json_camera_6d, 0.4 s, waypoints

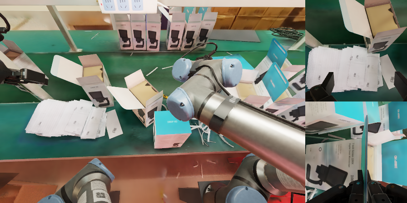R 341 -81 615, 80 7 59, 56 -43 -71, 4. L -391 -62 429, -5 7 100, 100 -1 5, 88. Camera 755, 2 -54 -84
{"right": {"position": [0.341, -0.081, 0.615], "rotation": [-0.206, -0.898, 0.388, 0.559, -0.434, -0.707], "gripper": 0.004}, "left": {"position": [-0.391, -0.062, 0.429], "rotation": [-0.014, -0.998, 0.067, 0.999, -0.011, 0.053], "gripper": 0.088}}

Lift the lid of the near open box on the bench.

{"right": {"position": [0.341, -0.081, 0.615], "rotation": [-0.206, -0.898, 0.388, 0.559, -0.433, -0.707], "gripper": 0.030}, "left": {"position": [-0.391, -0.062, 0.429], "rotation": [-0.014, -0.998, 0.067, 0.999, -0.011, 0.053], "gripper": 0.088}}
